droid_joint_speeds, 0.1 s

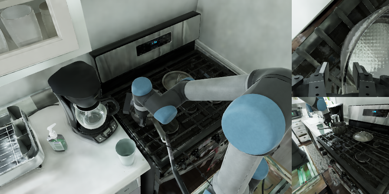R joints -173 -83 125 -137 -98 -39, 452 159 110, 12 -12 -99, 71 -68 17, 34. Camera -59 516 991, 53 -38 -75, -58 -81 0

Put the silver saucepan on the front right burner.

[0.00, 0.00, 0.00, 0.00, 0.00, 0.00, 0.99]
